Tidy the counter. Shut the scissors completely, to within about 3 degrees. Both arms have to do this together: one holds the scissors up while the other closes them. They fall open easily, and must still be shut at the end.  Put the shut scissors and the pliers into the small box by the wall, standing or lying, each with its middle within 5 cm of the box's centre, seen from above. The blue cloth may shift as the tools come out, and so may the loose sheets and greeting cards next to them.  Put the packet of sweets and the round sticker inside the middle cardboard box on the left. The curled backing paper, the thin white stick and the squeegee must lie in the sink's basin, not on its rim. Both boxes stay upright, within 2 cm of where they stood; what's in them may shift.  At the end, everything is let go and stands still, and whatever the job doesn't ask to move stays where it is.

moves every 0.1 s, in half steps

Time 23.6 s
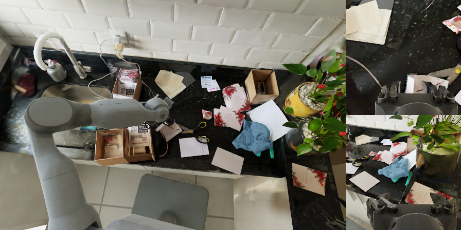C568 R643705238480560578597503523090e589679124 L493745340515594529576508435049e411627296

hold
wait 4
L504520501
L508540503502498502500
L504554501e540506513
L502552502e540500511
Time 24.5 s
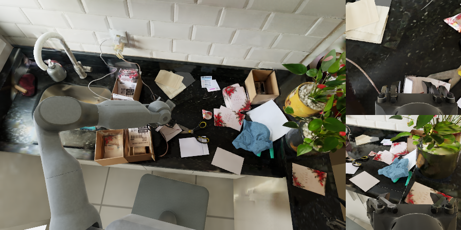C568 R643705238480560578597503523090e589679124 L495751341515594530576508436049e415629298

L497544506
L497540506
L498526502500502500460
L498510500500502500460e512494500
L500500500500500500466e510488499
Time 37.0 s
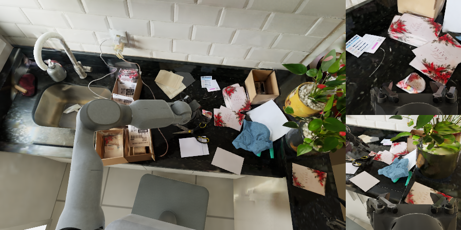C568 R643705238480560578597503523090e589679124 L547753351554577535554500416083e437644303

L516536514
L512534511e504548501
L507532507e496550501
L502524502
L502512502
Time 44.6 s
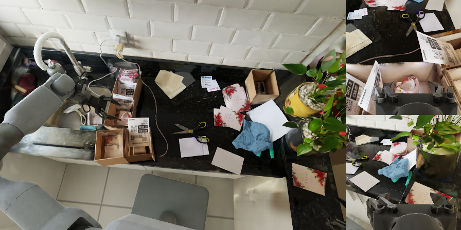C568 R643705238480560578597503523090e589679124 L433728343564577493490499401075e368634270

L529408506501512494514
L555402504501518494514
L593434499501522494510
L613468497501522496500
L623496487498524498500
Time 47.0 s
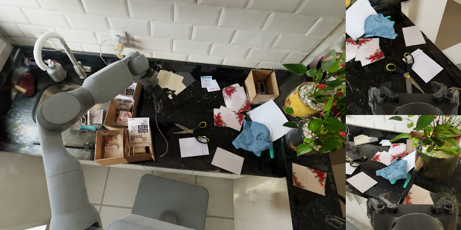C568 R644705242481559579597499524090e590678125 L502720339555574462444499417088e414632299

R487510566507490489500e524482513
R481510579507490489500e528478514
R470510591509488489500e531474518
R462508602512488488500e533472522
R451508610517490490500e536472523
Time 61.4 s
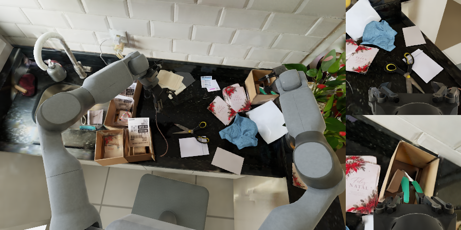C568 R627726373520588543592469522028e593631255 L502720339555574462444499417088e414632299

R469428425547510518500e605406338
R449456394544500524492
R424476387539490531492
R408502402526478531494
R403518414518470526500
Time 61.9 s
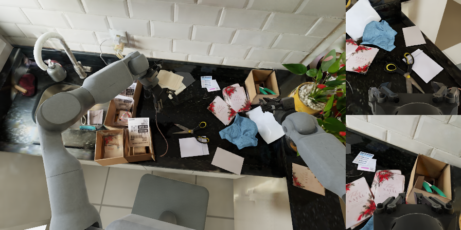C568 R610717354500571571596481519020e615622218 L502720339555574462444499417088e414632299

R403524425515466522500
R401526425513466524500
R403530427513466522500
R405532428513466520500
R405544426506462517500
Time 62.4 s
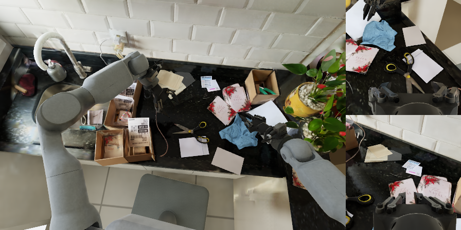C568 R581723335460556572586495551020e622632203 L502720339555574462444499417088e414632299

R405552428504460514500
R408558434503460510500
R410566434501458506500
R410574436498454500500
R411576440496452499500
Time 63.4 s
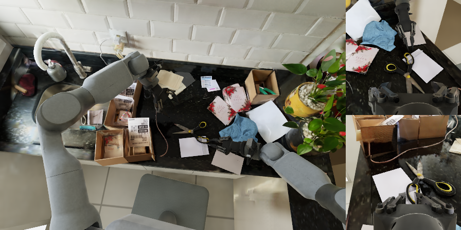C568 R543750308422554531537500593020e617640226 L502720339555574462444499417088e414632299

R492508497
R498498502
hold
R500498502
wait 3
R481510507
R463522513500498498500
R459530510
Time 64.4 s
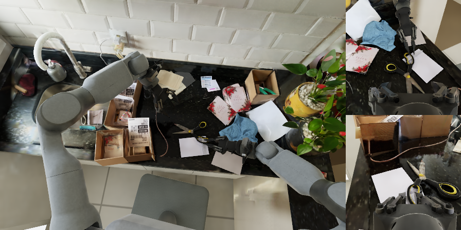C568 R539753310422554530535499594020e615641230 L502720339555574462444499417088e414632299

R467532509
R482524504
R490514501e500518502
R496506503500500500480e503514495
R500502500500500502480
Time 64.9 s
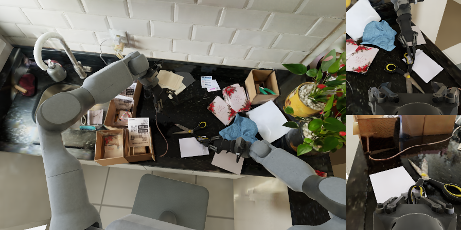C568 R535757311421555529534499594012e614644233 L502720339555574462444499417088e414632299

R502502500500500500488
R502502500500500500492
R502500500500500500492
R502500500500502500492
R502484500
R500470500
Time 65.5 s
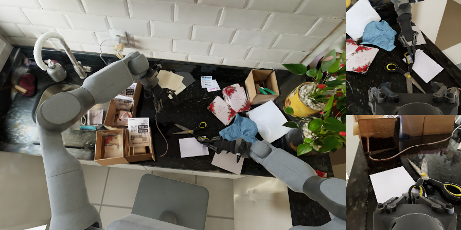C568 R535756311422555529535500594009e614644232 L502720339555574462444499417088e414632299

R501452506502506500492
R499444508502510500492
R499446508502512502492
R499452508502512502492
R501470504500506502492
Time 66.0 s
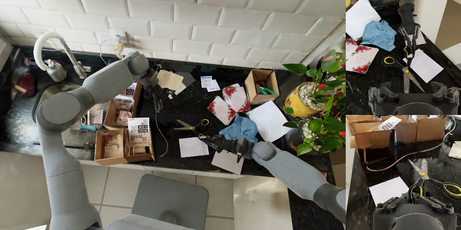C568 R535746312424555535542500591009e617638225 L502720339555574462444499417088e414632299

R501484504
R503494504
R503496504
R501496504
R501496504
R500496502
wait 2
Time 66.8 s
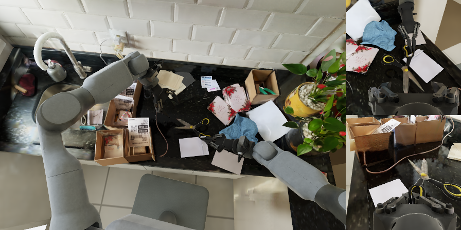C568 R535745312424554535542500591009e617638224 L502720339555574462444499417088e415632299

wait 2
R498482502506508499492 L510514497500504502500
R499466506512516496492 L517528494502508502500
R498462502512516498492 L521538491502512502500
R498464502510514499492 L519536493502510502500
R502482500506508499492 L519534493503510504500
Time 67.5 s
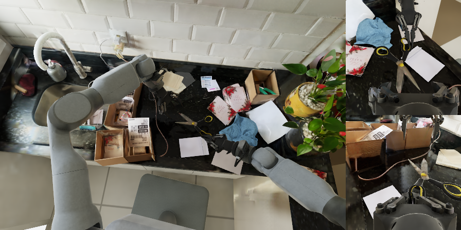C568 R535738313430552548552492585009e620636217 L506726338551576460438500421088e420635300

R500492498 L521534493502510502500
L519534493500510502500
L515532494500508502500
L510518497
L504506499
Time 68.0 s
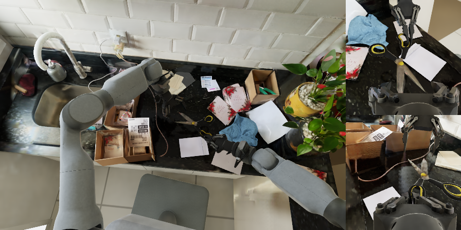C568 R535737313430552549552491585009e620636216 L510733336548577457433500426088e426639302

hold
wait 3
L511520490500502500500
L524538481
L526544472500502502500
L520540473
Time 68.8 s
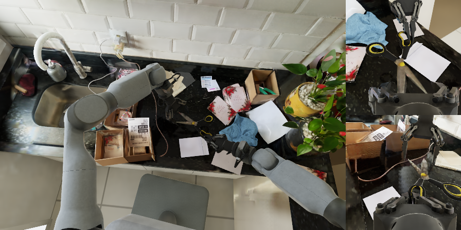C568 R535737313430552549552491585009e620636216 L513738334547577457433500426088e428641302

L517522494498502500460
L514510512498502500460
L514500528500500500460
L514498530502498500460
L511500519500498500460
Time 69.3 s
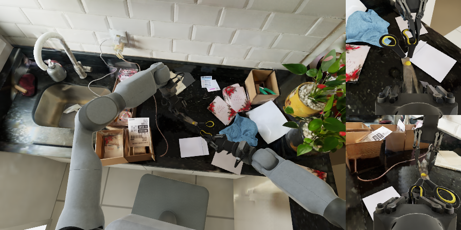C568 R535737313430552549552491585009e620636216 L517741337546577457432500427029e435646303

L505498505500500500464
L500500500500500500478
L500500500500500500478
L500498500500500500478
hold
L500500500500500500518
L500500500500500500518
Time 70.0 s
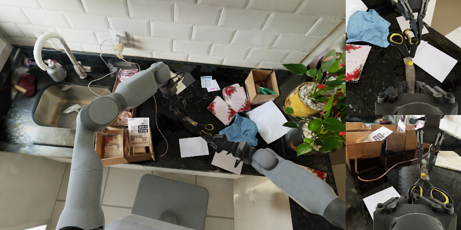C568 R535737313430552549552491585009e620636216 L518741337546577457432500427029e436646303

L500498500500500500516
L500500500500500500505
hold
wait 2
L487480510
L475458522
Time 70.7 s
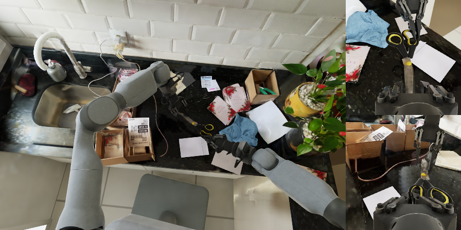C568 R535738313430552549552491585009e621636214 L516739337546577456432499427039e434645303

R533488506501504494492 L464440531502494498540
R566478511505508489492 L461436528502490498540
R600460524510514484492 L452432507500480498539
R617454526512518482492 L450428491497472496520
R623448527514518482492 L443426482497470496509
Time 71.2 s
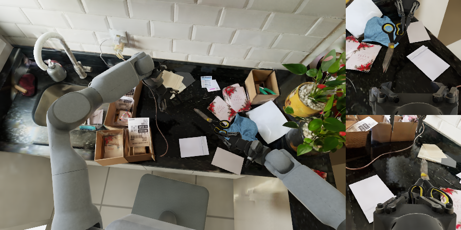C568 R555732316442558557558481579009e623634202 L504722342555576465446500416087e418633299

R623446527514518482492 L448430475497472496500
R623448531514518482492 L460442475497478496500
R624448533514518482492 L467456480498484498500
R621450540509518479492 L484480488498492498500
R619452546507518479492 L495492495
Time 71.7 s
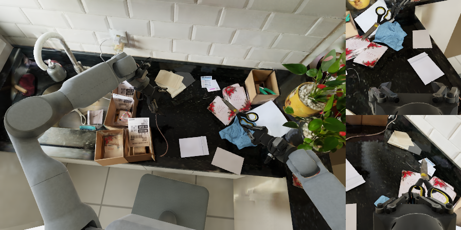C568 R586723323462562569564464568009e624636189 L496711338561574473460500409088e401625292

R613452557505518475492
R612456563500518474492
R601452575500516472492
R600456581498516470492
R596466580494516471492
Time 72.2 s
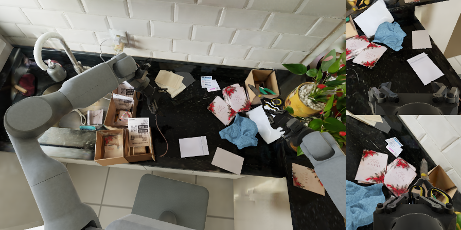C568 R613714339489569572564450558009e621626200 L496712338561574473460500409088e400625292

R596466582492516471492
R578478582484510470492
R560490581476506469492
R531506580468500470492
R515518581462496471492
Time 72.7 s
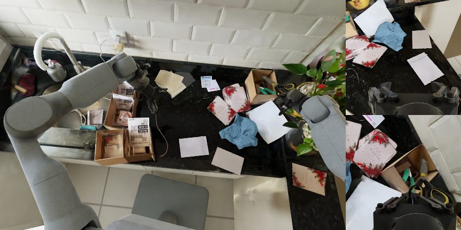C568 R631713356512582556556448564009e609617228 L496712338561574473460500409088e400625292

R501528568466494476492
R496532557475494483492
R499540536484494490492
R500540528489496491492
R499542518491496495492
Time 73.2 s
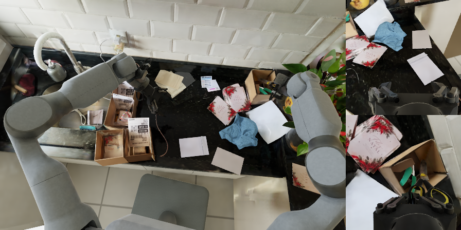C568 R631722366519589542548455575009e594623251 L496712338561574473460500409088e400625292

R495540519494496497492
R496540517494498497492
R494538517494496497492
R494522513496496499514
R497506506498500500509
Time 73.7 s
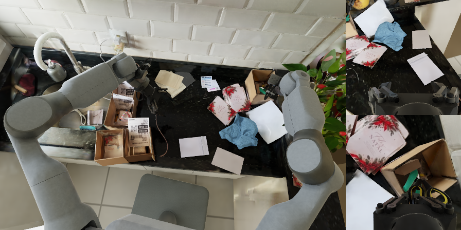C568 R630730369519591537546458578013e590631257 L496712338561574473460500409088e400625292

R501496504500500500507
hold
R496502501
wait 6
R495482493
R492462485
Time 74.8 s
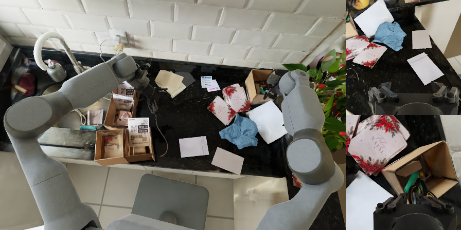C568 R628729369518591537545459579017e590629256 L496712338561574473460500409088e400625292

R493442479
R496438474
R484430460502502500540
R476420447502502500540
R472412443502500500538
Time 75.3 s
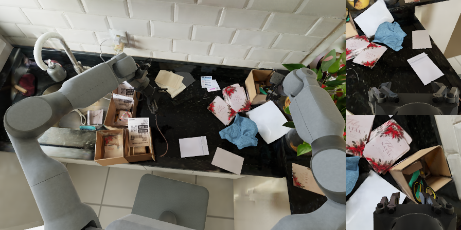C568 R624716361519591537546459579046e593615247 L496712338561574473460500409088e400625292

R474414445502500500519
R480430456502500500508
R485442466
R495468478
R503486492
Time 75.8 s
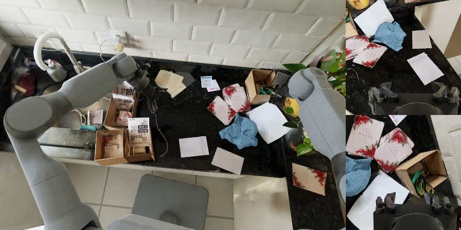C568 R618701351519591538545458579064e595603236 L496712338561574473460500409088e400625292

R508498497
R508498497
R506498497
R506498497
R504498499
R504498499
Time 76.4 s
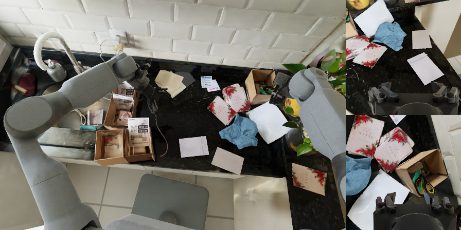C568 R618701351519591538546458578064e595603235 L496712338561574473460500409088e400625292

hold
hold
hold
hold
hold
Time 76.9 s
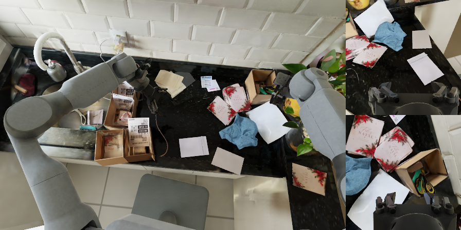C568 R618701351519591538546458578064e595603235 L496712338561574473460500409088e400625292

hold
hold
hold
hold
hold
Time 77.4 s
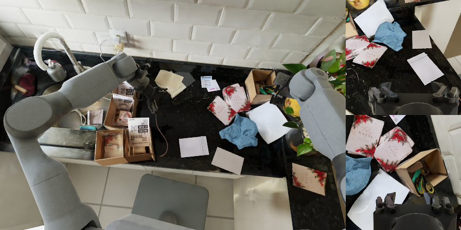C568 R619701351519591538546458578064e595603235 L496712338561574473460500409088e400625292

hold
hold
hold
hold
hold
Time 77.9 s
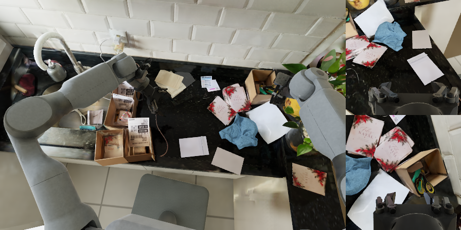C568 R619701351519591538546458578064e595603235 L496712338561574473460500409088e400625292

done
